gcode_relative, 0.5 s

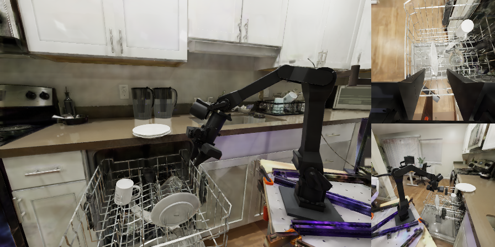R 374 41 -16, 40 27 -88, 58 -81 1, 45. Camera 212 530 247, 37 -90 -23, -93 -38 0

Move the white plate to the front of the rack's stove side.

G91 G1 X13.0 Y15.4 Z-69.4 A-0.8 B2.7 C4.5 S46.0
